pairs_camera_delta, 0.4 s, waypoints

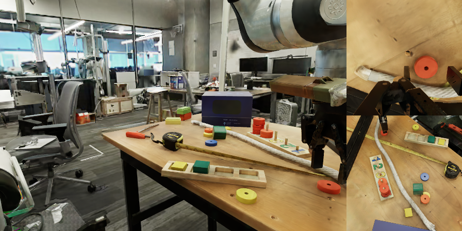R 290 103 411, 1 98 21, -19 -21 96, 52. Camera 233, -2 -98 -21

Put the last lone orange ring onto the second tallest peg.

position x=+6 y=+26 z=+9 rotation rx=-0.2 ry=+0.9 rz=-0.5 grip=+1
